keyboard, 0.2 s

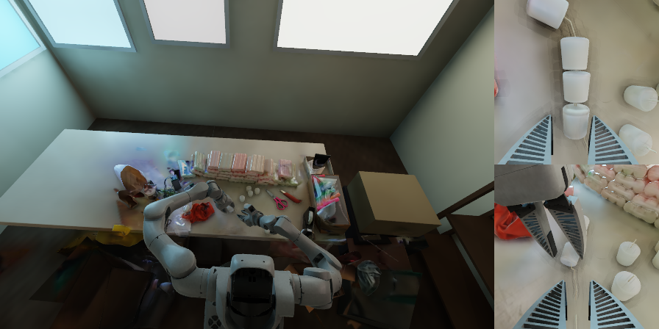R -3 1271 602, -50 71 50, 70 0 71, 32. L -82 1296 650, 24 96 12, 84 -27 48, 53. Camera 1327, 2 78 63, 100 -3 0

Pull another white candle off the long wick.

R> z2 L> d2 f4 w2
